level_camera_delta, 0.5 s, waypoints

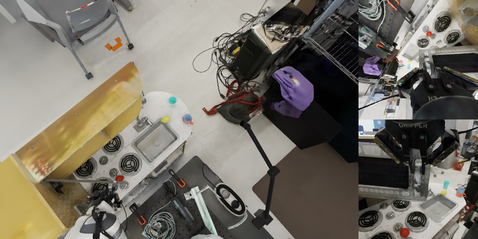R -292 1049 -19, 6 85 51, -99 1 11, 23. Camera 1478, 0 96 27, 100 0 0

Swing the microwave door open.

R480504424496522502477
